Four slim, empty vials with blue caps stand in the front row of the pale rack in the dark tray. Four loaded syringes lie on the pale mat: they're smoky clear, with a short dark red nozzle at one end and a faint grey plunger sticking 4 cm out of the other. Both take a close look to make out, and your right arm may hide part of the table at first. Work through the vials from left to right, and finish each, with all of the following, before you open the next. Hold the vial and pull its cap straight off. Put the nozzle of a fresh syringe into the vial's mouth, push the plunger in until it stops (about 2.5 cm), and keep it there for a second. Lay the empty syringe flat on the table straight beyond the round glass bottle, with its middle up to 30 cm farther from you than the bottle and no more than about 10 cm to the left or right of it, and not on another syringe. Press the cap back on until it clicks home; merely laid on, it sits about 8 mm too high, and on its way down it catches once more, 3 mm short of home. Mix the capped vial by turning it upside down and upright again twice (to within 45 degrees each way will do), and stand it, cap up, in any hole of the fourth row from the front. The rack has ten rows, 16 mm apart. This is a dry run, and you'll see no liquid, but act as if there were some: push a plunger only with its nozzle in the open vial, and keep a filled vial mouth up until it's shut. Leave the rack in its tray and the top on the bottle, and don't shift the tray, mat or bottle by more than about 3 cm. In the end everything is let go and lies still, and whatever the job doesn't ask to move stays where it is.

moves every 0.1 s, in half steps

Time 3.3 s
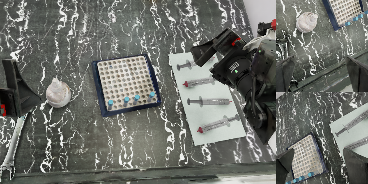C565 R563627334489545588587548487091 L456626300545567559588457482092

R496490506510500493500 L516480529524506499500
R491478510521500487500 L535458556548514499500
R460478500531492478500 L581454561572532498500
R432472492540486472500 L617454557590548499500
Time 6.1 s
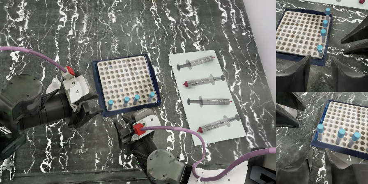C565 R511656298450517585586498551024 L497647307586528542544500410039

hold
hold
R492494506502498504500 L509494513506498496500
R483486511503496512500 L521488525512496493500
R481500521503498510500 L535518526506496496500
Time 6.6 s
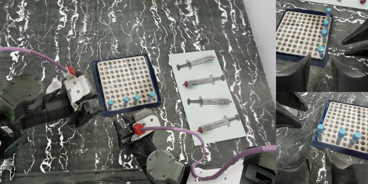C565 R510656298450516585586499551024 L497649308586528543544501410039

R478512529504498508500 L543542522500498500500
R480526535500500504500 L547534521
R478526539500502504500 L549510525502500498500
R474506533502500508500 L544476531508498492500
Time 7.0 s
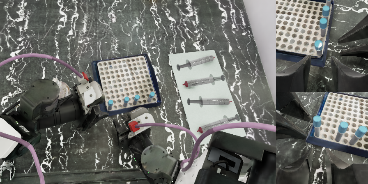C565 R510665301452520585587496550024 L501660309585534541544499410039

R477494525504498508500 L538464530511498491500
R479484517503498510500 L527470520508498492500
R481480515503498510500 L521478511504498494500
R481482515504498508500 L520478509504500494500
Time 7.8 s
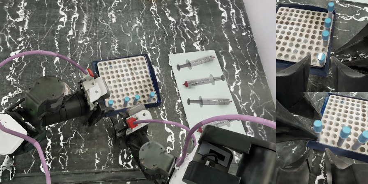C565 R508664304451518585587498550024 L504657312585530542544501410039

R492490506 L510486507
R496496502 L504496504
hold
hold
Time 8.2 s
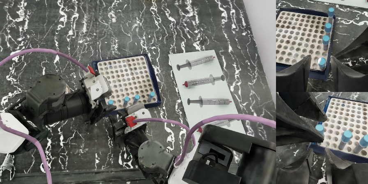C565 R507663304451517585586499550024 L505656312586529543544500410039

hold
hold
hold
hold
hold
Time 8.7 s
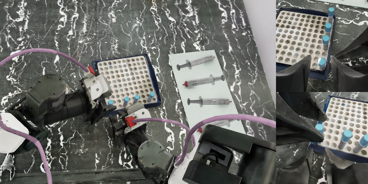C565 R508664304451517585586498550024 L505656312586529543544500410039

R496500506 L500498498502500500477
R491502510500498500500 L502498498502500500477
R489504519 L502500498500500500483
R489508523500498500500 L502500496
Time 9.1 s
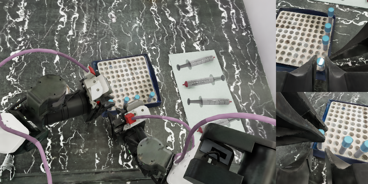C565 R506662306450515585587500550024 L506656312586529543545500410016

R489514525
R489524523498500496500
R489528517
R491524514 L502500496
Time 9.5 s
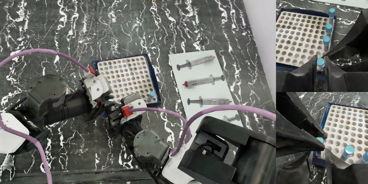C565 R504663310451516586587501550024 L505655313585529544545501411015

R496518508 L502502496
R500514506 L502502494
R500512504 L502502494
R500512504 L502502494
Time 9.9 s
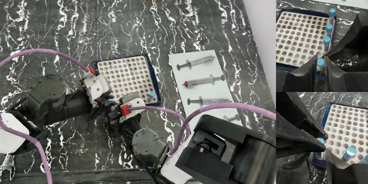C565 R504664310451516585587500550024 L506655313585529544546501411015

R500512502 L502502494
R500510502 L502502494
R502508502 L500502496
hold
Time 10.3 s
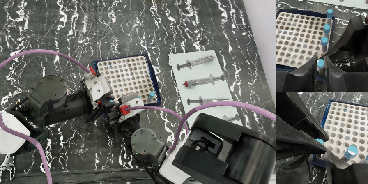C565 R504665311451517585587500550024 L506655312586529543544500410015

L496502502
L496502502
L496502502
L496502502
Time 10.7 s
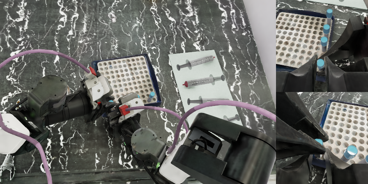C565 R504665311451517585587499550024 L506655312586529542544500410015

L496502502
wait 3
R500500500 L498504500
R500504500500500500500 L496506500
R500504500500500498477 L496506502
R502504500498500498477 L496506502498500502500
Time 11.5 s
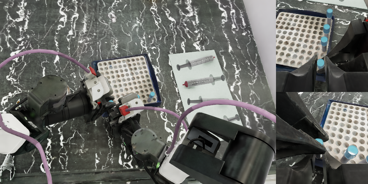C565 R504666311451517586587499550012 L506655312586529542544500410015

R504512498496500494487 L496506502
R504520494494500492491 L498504500
R521552485485500477491 L498504500498500502484
R539582474476498463491 L498504500498500502484
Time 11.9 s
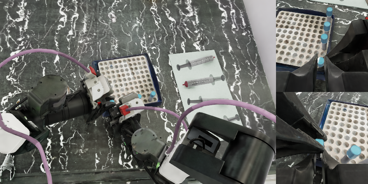C565 R504666311452517586587499549010 L506656312586529542544500410014

R571626452465498444491 L498504500498500502486
R602668434452498425491 L498504500500498500487
R620698423447498415491 L496504500500498500487
R637722413441498405491 L496504502
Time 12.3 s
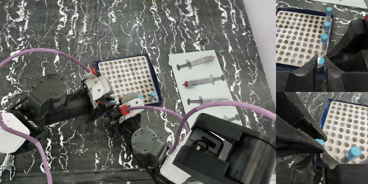C565 R505666311451518585587498550010 L506656312586529541543500410014

R635720415441498405491 L496504502
R637724413441500405491 L496502502
R635716415443500407491 L496502502
R635716415443500407491 L496502502
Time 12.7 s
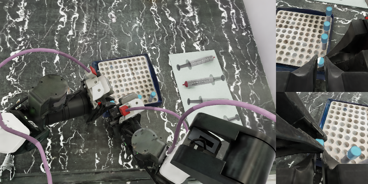C565 R504666311451517585587498550010 L506656312586530541544499410014

R635716413441500405491 L496502502
R635714413441498405491
R635716413441498405491
R637716413441498405491
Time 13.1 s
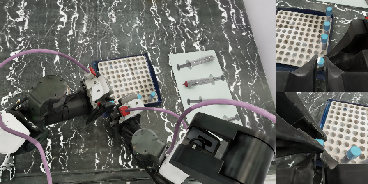C565 R504666311451517585586498550010 L506656312586529542544500410014

R637716413439500404491
R637716413439500404491
R637716413439500406491
R637718413439500404491
R637718413439500404491
R637716413439500404491 L504480504506500496490
R637718413439500404491 L510458509513502489490
R639720414439500404491 L513432513521502483490
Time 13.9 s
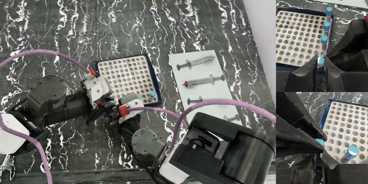C565 R504666311450517585586498551010 L506656312586529542544500410014

R639720414439500404491 L517408515527502477490
R639718414439500404491 L519382519536504472490
R637716413439500404491 L523358521542504466490
R639718414439502404491 L527334526548504461490
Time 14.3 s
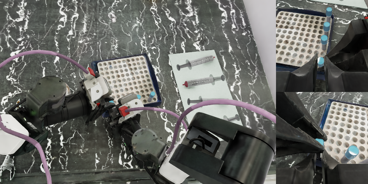C565 R504666311450517585586498551010 L506656312586529542544500410014

R639720414439502404491 L530310530557504455490
R641720414439502404491 L534294532561506451490
R641718414439502404491 L538276534565506448490
R639716414439502404491 L538274536567506446490
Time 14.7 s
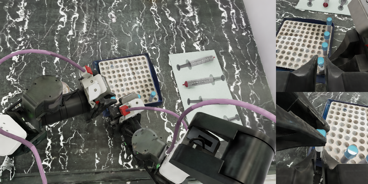C565 R505666311452517586587498549010 L507645313588516544544506410014

R635718411439498404491 L532306532557504455490
R635720411439498404491 L519382515534504474490
R637722409439498404491 L512434505519504485490
R635718411439498404491 L512444503515504489490
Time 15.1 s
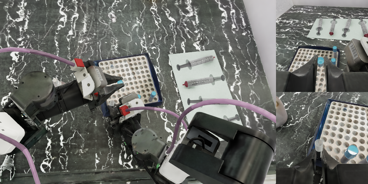C565 R505666311452517586587498549010 L510632316589500546545513412014

R635716411439498406491 L510446503515504489490
R635716411439498406491 L510450503513504491490
R635716411439498404491 L510450503513504491490
R635716411439498406491 L510454503512504493490
